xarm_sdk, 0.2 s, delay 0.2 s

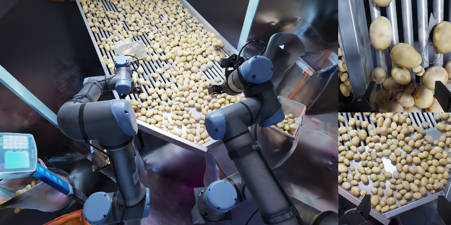R 374 -302 422, 47 1 -88, 3 -100 1, 87. L 633 145 96, 0 1 -100, 27 -96 -1, 77. Camera -132 -37 1064, 55 -4 -83, -9 -100 -1
right.set_servo_cartesian([374.1, -302.3, 422.2, 179.5, -28.3, 1.9])
right.set_gripper_position(844)
left.set_servo_cartesian([633.0, 144.8, 96.0, -179.7, 0.1, 15.4])
left.set_gripper_position(752)

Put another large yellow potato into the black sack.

right.set_gripper_position(850)
left.set_servo_cartesian([642.7, 139.0, 86.1, -179.6, 0.2, 16.3])
left.set_gripper_position(758)
